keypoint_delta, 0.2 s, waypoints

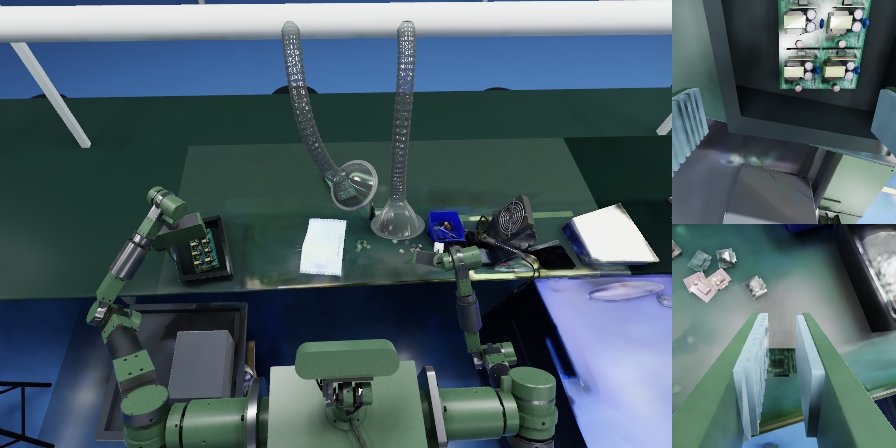R 345 1201 687, 13 85 52, 98 -3 -19, 14. L -456 1137 672, 0 100 0, 94 0 35, 86. Camera 1258, 1 82 57, 100 -1 0

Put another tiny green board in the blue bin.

R545487536501504491492505493 L500500500
